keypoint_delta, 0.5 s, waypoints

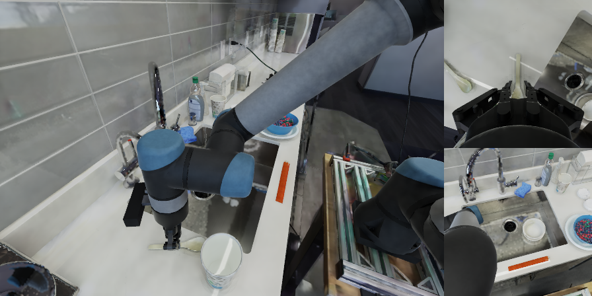R -94 483 257, -1 100 0, -9 0 100, 29. Camera 698, 3 60 80, 100 -4 0

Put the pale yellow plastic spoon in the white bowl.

R501520500499500496500500505
